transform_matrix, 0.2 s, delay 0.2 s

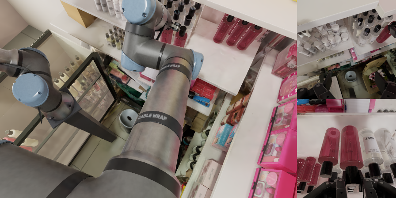R 581 163 169, 65 24 -72, -35 94 0, 28. L 371 365 302, 46 0 -89, 1 -100 1, 88. Camera 189 -182 645, 23 28 -93, 77 -64 0
right matrix: -0.678 -0.346 0.648 0.581 -0.248 0.938 0.242 0.163 -0.692 0.004 -0.722 0.169; gripper: 0.028
left matrix: 0.889 0.014 0.457 0.371 0.016 -1.000 0.001 0.365 0.457 0.007 -0.890 0.302; gripper: 0.088

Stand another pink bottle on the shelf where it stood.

right matrix: -0.678 -0.346 0.648 0.609 -0.249 0.938 0.240 0.173 -0.691 0.002 -0.723 0.159; gripper: 0.000
